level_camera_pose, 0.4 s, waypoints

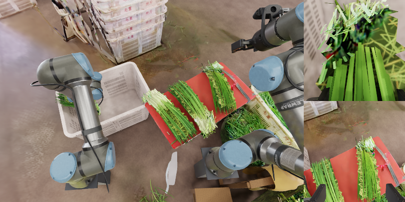R 367 516 518, -5 87 50, 100 1 7, 88. L -566 1175 631, -51 82 -25, 43 -1 -90, 85. Camera 1387, -2 88 48, 100 2 0
R592629380495587550600501507088 L358794408449582475543499410085

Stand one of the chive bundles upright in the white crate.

L358800407445579473543499410046
